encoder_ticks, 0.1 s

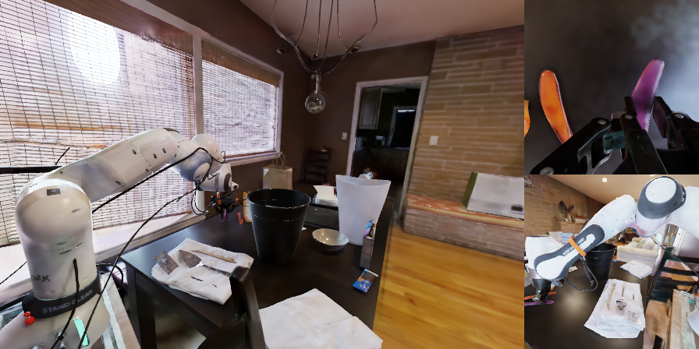R joints 2 62 34 -76 -37 138 -6, 693 360 45, 14 15 -98, -76 65 -1, 24. Camera 8 -625 549, 69 69 -20, 71 -70 3
2070,2754,2432,1187,1627,3620,1979,24

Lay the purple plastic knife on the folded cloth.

1988,2490,2438,868,1660,3684,2253,0
